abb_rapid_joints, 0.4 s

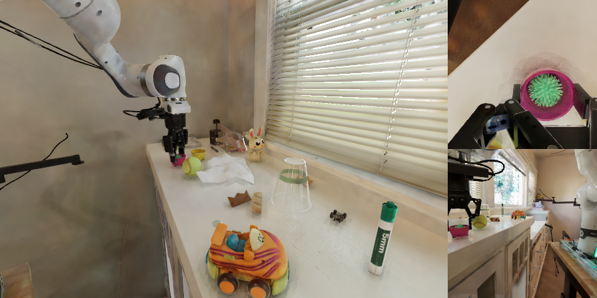R joints 1 18 20 -108 -9 125 86, 587 213 30, 0 0 -100, 87 50 0, 59. Camera 185 -462 281, 66 70 -28, 73 -69 -1
MoveAbsJ [1.3,18.5,20.1,-107.9,-8.6,125.4,86.3], vmax, fine, tool0;
g_MoveTo 58.9;

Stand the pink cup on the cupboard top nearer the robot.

MoveAbsJ [1.3,18.0,19.9,-108.7,-8.6,125.8,86.2], vmax, fine, tool0;
g_MoveTo 19.1;
